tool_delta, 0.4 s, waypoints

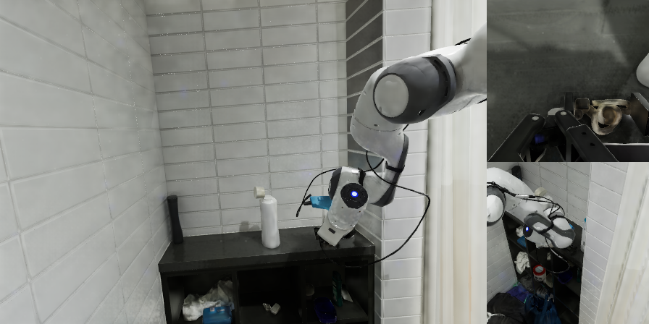R 299 434 850, 4 71 70, 100 0 -6, 57. Camera 738, -1 13 99, 100 7 0

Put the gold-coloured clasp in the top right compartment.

R501501499500500500452
